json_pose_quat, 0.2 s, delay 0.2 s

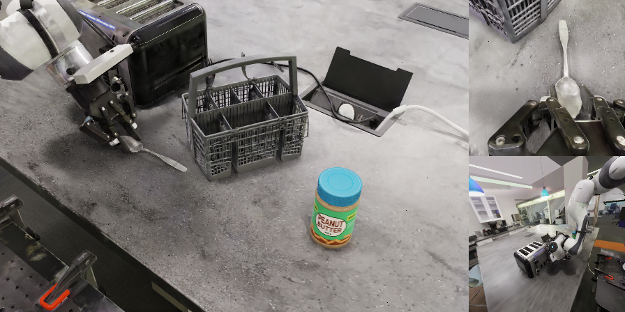R 476 76 16, 9 -63 -77, -99 -14 0, 37. Camera -40 -599 699, 60 46 -66, 61 -79 0
{"arm": {"position": [0.476, 0.076, 0.016], "rotation": [0.222, 0.708, -0.618, 0.258], "gripper": 0.037}}

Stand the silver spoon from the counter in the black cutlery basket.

{"arm": {"position": [0.474, 0.076, 0.046], "rotation": [0.212, 0.709, -0.628, 0.239], "gripper": 0.000}}
